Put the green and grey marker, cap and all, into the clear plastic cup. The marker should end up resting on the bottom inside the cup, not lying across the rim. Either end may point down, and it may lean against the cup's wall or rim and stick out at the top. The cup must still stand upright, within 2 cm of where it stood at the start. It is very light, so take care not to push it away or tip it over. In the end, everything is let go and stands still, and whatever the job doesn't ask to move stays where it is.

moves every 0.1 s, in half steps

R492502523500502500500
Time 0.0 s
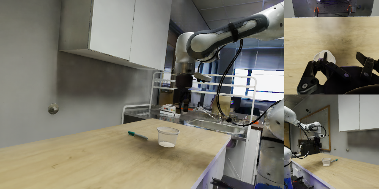C503 R547530442504600498444501417087e643441379

R483502545500504500500
R473504574502506501500
R466502595502508501500
R463502607500508500500
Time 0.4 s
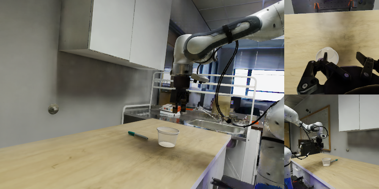C503 R544530449502600498440500420087e639439382

R460502612501508498500
R458502616501506498500
R456502615501506498500
R465500590
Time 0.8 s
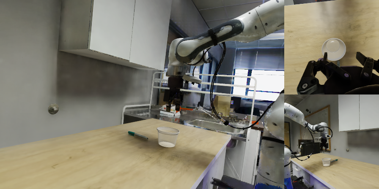C503 R540531462501600498436499423087e629437389

R466500591502504496500
R465500594502504496500
R462498604503504499500
R468498587
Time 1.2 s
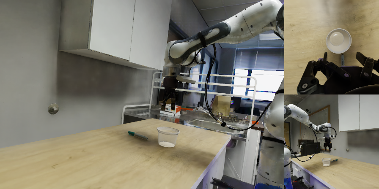C503 R536532473501600498434499425087e621437396

R468500592503504499500
R465502594
R461500606503506499500
R468500587
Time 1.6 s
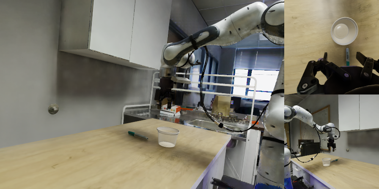C503 R532532484501600499431500428087e614438402

R465502590500504500500
R463502593500504500500
R458500602500506500500
R464498583
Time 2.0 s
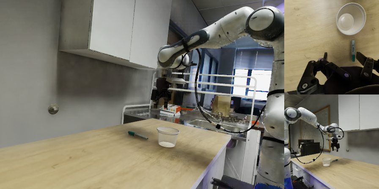C503 R528533496501600501429502430087e607440409

R464500578497504501500
R465498572
R469496568496504503500
R472496562
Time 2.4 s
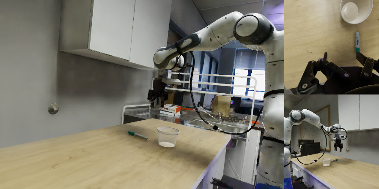C503 R524534506501600502427502432087e601442415

R477496553
R482494536
R484494530
R486492527496500500500
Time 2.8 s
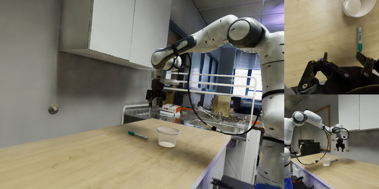C503 R523535511500600502426502433087e598445419

R486492527
R486494527
R486494527496502500500
R488496528
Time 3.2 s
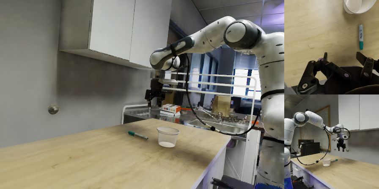C503 R521535514501600502425502433087e596446421

R490494524
R491494518
R492494512
R494492508
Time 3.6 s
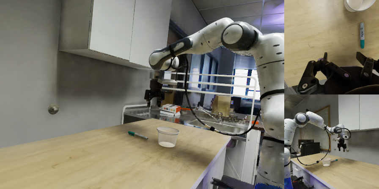C503 R521535515501600501425502434087e595447422

R495492506
R496494507
R496496507
R498500504
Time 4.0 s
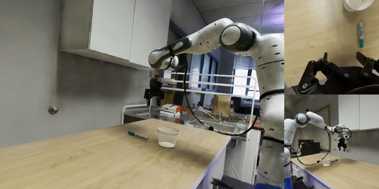C503 R520534516501600500425500434087e594448423

hold
hold
hold
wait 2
R481504485496496495500
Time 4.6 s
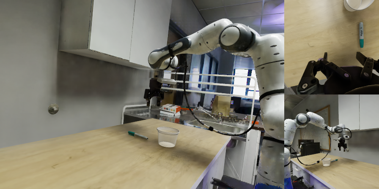C503 R520534516501600499425500434087e593448424

R462512473491494491500
R436520462487490486500
R418530458486488484500
R411534458485488481500
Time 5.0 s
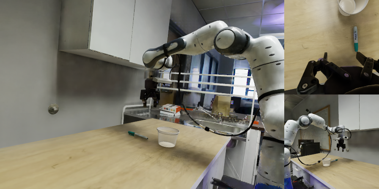C503 R513536510507599492429500429087e588452426

R410540460485488481500
R414542462484490478500
R416544463484490478500
R434532479490496484500
